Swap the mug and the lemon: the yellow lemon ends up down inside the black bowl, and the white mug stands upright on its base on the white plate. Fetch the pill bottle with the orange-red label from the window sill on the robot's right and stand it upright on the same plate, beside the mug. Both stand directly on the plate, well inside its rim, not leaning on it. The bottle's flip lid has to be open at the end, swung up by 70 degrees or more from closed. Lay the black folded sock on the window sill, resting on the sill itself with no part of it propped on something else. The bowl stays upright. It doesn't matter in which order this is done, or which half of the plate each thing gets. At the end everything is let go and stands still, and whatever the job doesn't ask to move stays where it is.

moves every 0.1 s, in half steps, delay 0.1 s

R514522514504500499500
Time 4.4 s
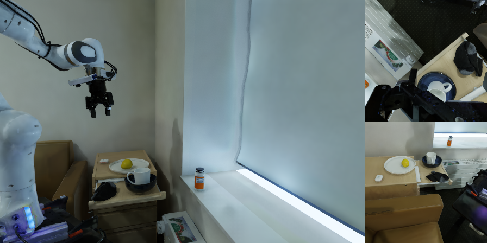C508 R409528499511599488412515546085e347447402

R530542529508502499500
R542562541510502500491
R552574544512504500491
R554576546512504500493
R554576546512504500494
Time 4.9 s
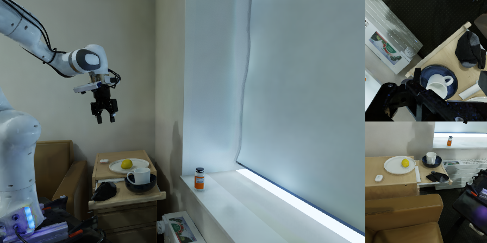C508 R415538506512599495413513547076e350445407

R554574546512502500494
R554570546512502500494
R556570547512502498495
R558570547512502498495
R556570547510502498500
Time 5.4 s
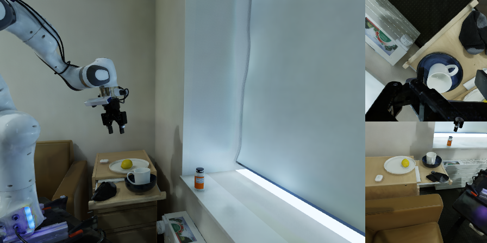C508 R424551514513599504414509550064e358443417

R556572545510500498495
R558574547510500498494
R560572547510500498500
R562572548510500498494
R563570550510500498495
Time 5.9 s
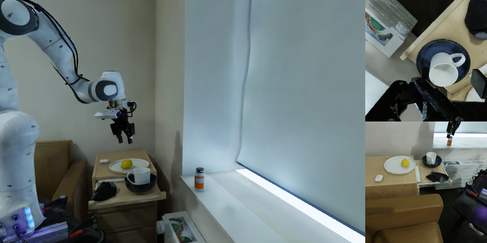C508 R431563522513599511415506553058e367443428

R563568552510498498500
R564570556510498498495
R564572556512498498495
R562572556512500498500
R558576555510500500500
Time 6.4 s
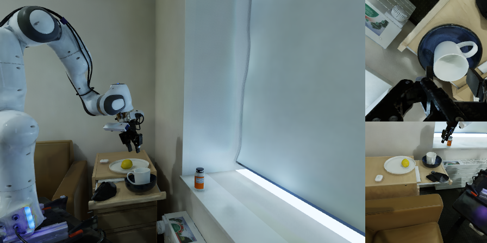C508 R441577530515597519416503554048e379446442

R556580555510500500500
R551576550508498499500
R546576545506498499495
R540570540506498499495
R535562538
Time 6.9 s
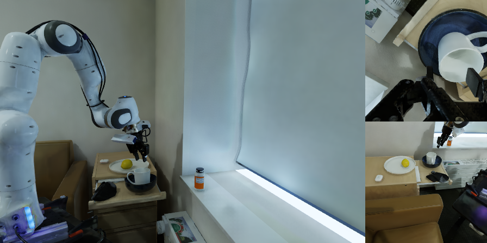C508 R447591537516596523416501554043e389452454

R531552533
R526536526
R523528524
R521522519
R520520517
